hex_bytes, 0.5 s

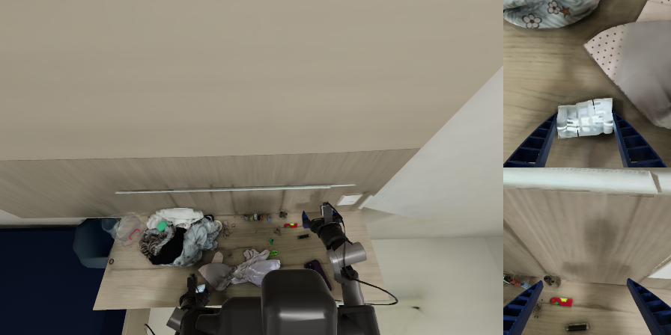R 268 1108 399, -13 59 80, 99 1 15, 102. L -276 1344 96, -6 88 46, 99 0 13, 62. Camera 1360, -2 87 49, 100 2 0

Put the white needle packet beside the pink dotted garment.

8008008008008008000007FF80880681580C81422E
